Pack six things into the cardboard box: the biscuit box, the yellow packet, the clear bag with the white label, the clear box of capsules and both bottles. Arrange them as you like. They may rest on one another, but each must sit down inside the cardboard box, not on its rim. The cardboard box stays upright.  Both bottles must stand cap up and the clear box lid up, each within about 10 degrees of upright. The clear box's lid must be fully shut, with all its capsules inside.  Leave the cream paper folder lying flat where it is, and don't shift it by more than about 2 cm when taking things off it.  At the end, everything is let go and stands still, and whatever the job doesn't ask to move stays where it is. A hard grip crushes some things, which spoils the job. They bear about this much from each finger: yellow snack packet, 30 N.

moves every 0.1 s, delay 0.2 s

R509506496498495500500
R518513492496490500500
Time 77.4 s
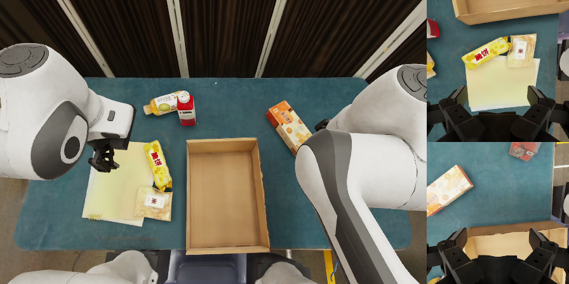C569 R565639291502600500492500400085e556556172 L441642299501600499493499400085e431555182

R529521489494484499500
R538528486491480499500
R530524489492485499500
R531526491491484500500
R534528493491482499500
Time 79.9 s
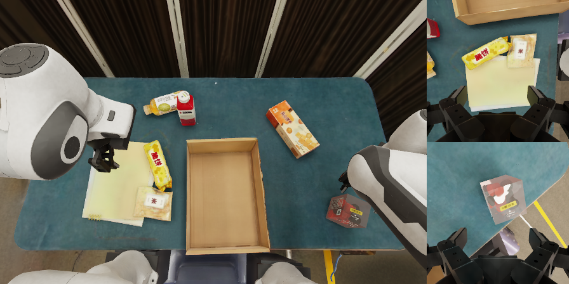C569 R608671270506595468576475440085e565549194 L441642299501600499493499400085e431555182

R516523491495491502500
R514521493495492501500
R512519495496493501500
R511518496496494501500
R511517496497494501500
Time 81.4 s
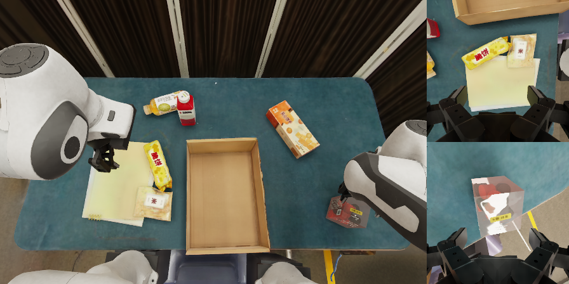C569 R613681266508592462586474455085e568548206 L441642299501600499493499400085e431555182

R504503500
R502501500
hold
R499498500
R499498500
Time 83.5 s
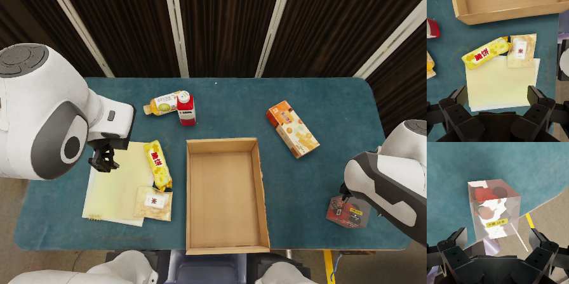C569 R614682267509592461586473456085e568548208 L441642299501600499493499400085e431555182

R499501498
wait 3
R500507499500499500500
R499515500
R500523500500498500500
R501530502500497500500
R503526502
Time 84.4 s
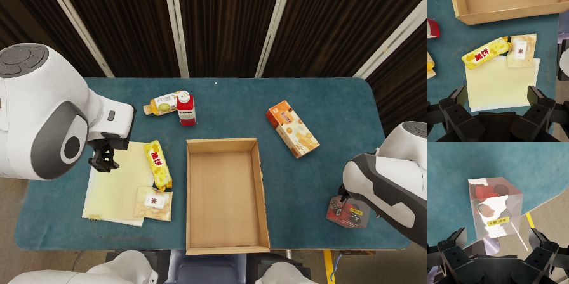C569 R613684266508592462586474457085e568548209 L441642299501600499493499400085e431555182

R506521502
R512515501
R516512501
R519510500
R520510499
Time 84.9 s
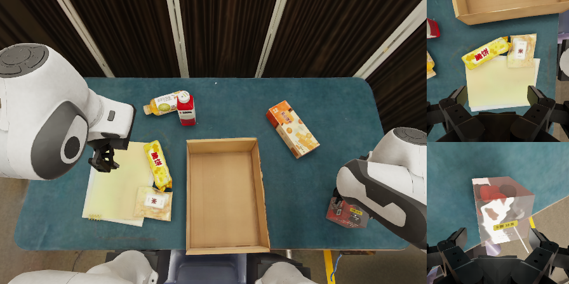C569 R612688265508592462587475458085e568548211 L441642299501600499493499400085e431555182

R518511500501499503500
R516513502503499506500
R514514503504499509500
R510515503505501511500
R509515504505501511500
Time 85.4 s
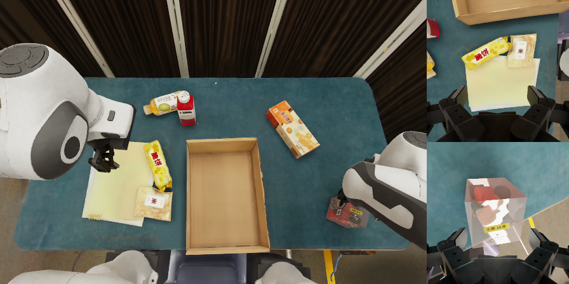C569 R615688264505593465589480459085e569548210 L441642299501600499493499400085e431555182

R510515505505501511500
R511515505504501510500
R512515505503501510500
R512520505502501506500
R513524505
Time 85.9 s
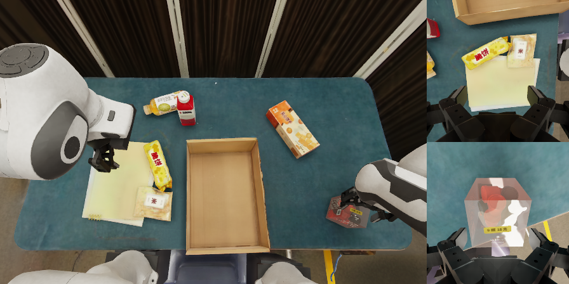C569 R615690263490595472591497458085e570549211 L441642299501600499493499400085e431555182

R512523505
R511519504
R511514504
R510511505
R510509506
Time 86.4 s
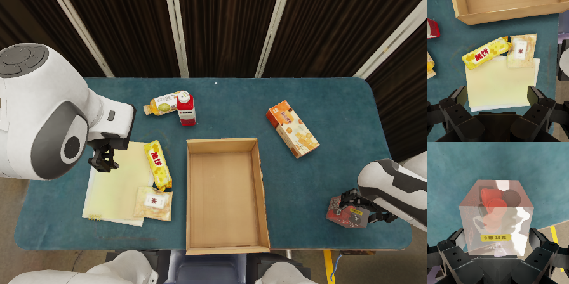C569 R615694263487595473591500458085e572549216 L441642299501600499493499400085e431555182

R510509507
R509509504498500499460
R507509501497500499460
R504508499497500500460
R501506498498500500460
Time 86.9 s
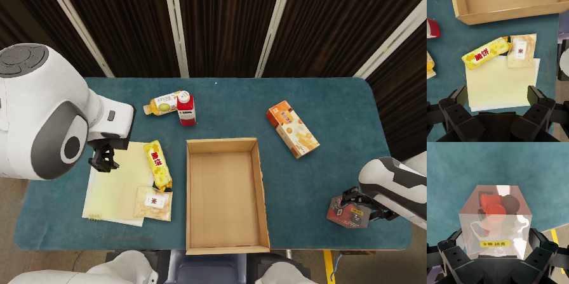C569 R618695265487596474590500457076e572549218 L441642299501600499493499400085e431555182

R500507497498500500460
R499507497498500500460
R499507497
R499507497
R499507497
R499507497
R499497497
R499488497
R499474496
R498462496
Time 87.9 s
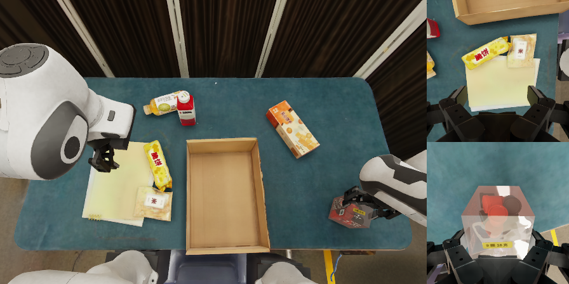C569 R618694266487596474590500457076e572549218 L441642299501600499493499400085e431555182

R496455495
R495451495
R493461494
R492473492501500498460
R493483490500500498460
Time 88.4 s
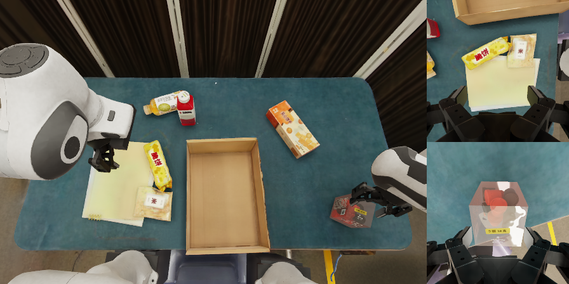C569 R620684267486595472590501457060e571549214 L441642299501600499493499400085e431555182

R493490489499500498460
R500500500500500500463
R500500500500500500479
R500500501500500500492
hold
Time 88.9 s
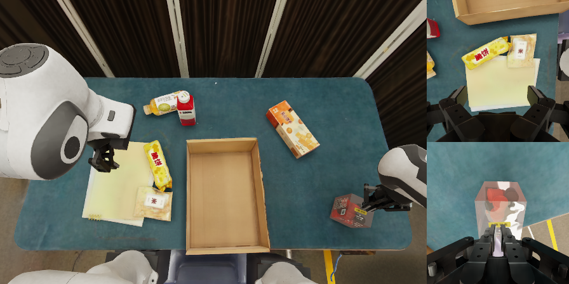C569 R620682267486595473591501458001e570548209 L441642299501600499493499400085e431555182

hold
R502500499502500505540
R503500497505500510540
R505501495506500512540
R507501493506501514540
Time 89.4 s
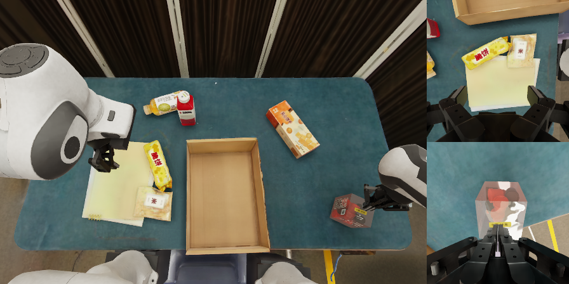C569 R619682267483595475591505458015e571549209 L441642299501600499493499400085e431555182

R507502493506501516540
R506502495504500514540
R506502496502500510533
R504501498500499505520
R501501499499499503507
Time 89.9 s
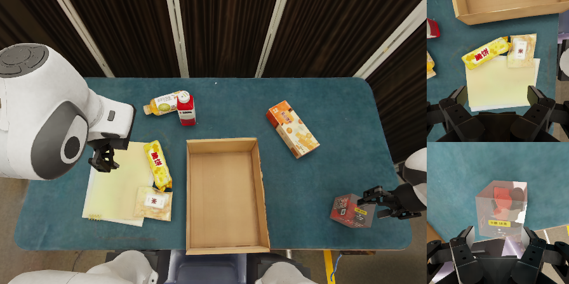C569 R621683265467593484588523458078e573549211 L441642299501600499493499400085e431555182

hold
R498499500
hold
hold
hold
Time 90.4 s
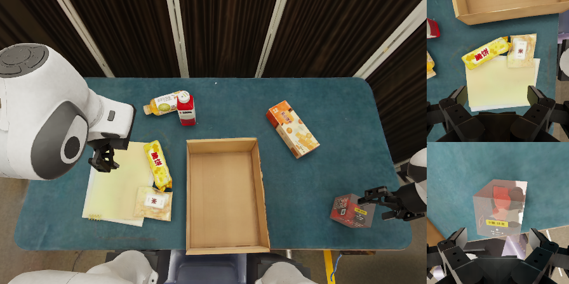C569 R621683265466592483588525459085e573549214 L441642299501600499493499400085e431555182

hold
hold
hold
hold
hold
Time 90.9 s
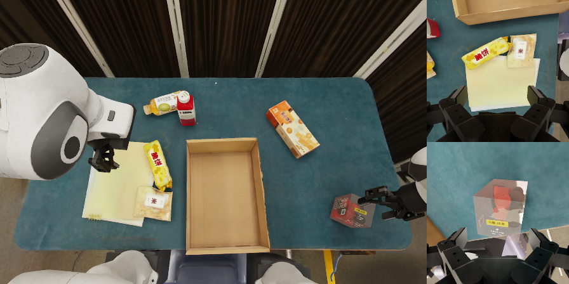C569 R622683265465592483588525459085e574549215 L441642299501600499493499400085e431555182

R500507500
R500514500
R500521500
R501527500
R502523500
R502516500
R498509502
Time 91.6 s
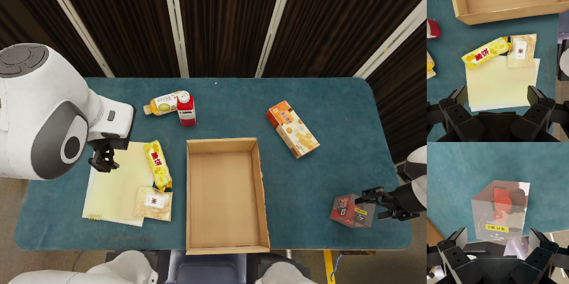C569 R621688265463591483587527459085e574550219 L441642299501600499493499400085e431555182

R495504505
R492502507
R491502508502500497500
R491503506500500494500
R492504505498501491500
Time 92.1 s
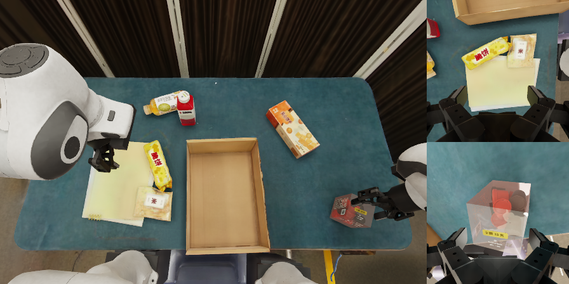C569 R620690266464591481588526460085e574551223 L441642299501600499493499400085e431555182

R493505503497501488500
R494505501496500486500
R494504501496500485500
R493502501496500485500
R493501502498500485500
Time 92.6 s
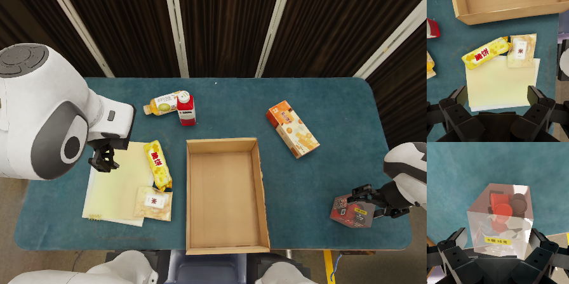C569 R619693267473593475589515458085e574551224 L441642299501600499493499400085e431555182

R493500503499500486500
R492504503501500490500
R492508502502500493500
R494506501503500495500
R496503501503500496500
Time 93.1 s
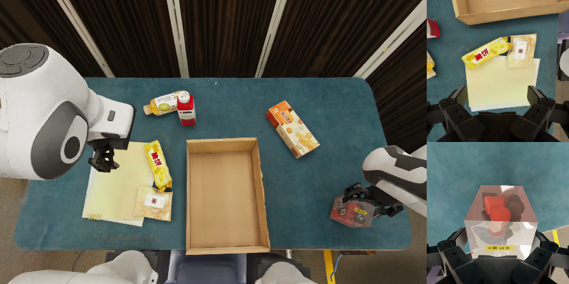C569 R619695267484594470590502457085e573551225 L441642299501600499493499400085e431555182

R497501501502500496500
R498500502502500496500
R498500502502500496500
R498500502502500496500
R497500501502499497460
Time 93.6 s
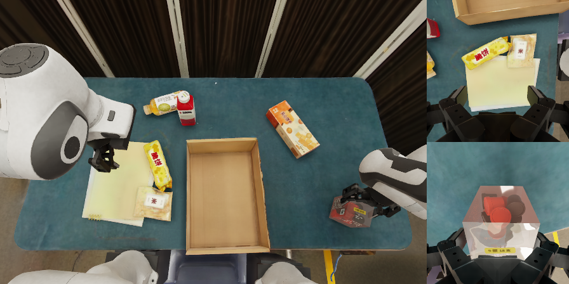C569 R618696267485594471590502457085e573551225 L441642299501600499493499400085e431555182

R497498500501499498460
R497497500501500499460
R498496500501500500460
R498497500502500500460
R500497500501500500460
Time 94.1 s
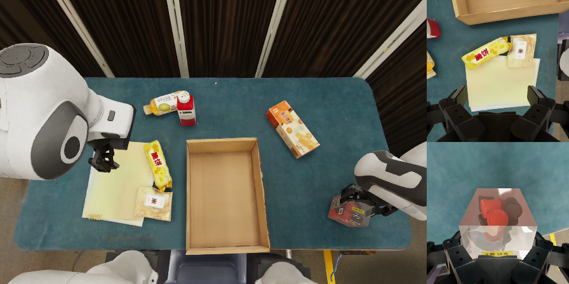C569 R618697267488595471591499458076e572550224 L441642299501600499493499400085e431555182

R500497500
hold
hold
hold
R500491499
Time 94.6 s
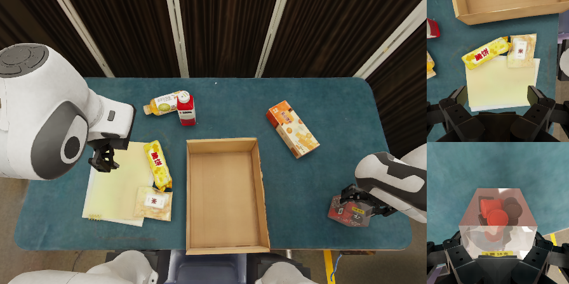C569 R617696267488595473591500458076e572550222 L441642299501600499493499400085e431555182

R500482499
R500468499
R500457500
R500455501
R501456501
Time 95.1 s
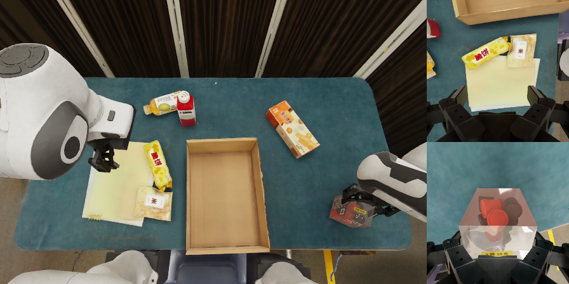C569 R617691267489595471591498459076e572549217 L441642299501600499493499400085e431555182

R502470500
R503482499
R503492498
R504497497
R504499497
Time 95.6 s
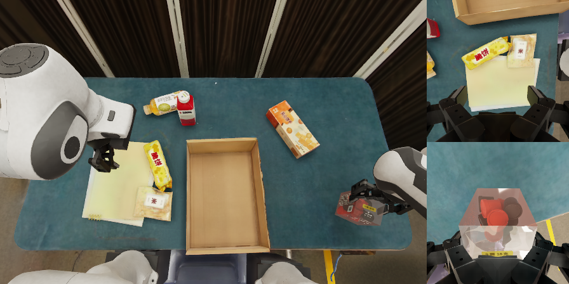C569 R617680268488596474591500458076e570549205 L441642299501600499493499400085e431555182

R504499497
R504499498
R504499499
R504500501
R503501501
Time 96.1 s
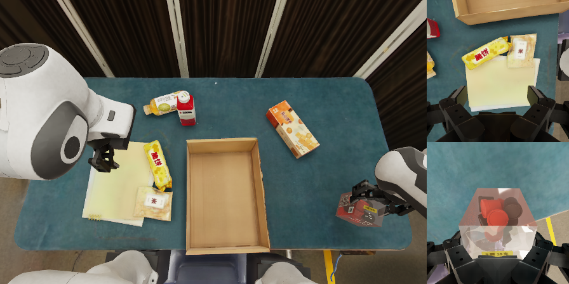C569 R617680267487595473591500458076e570549204 L441642299501600499493499400085e431555182

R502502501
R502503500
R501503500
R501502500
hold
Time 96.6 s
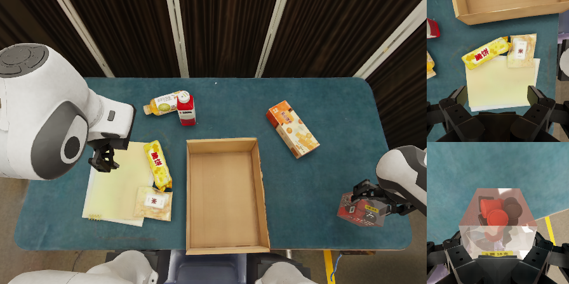C569 R617680267488595472591499458076e570548205 L441642299501600499493499400085e431555182

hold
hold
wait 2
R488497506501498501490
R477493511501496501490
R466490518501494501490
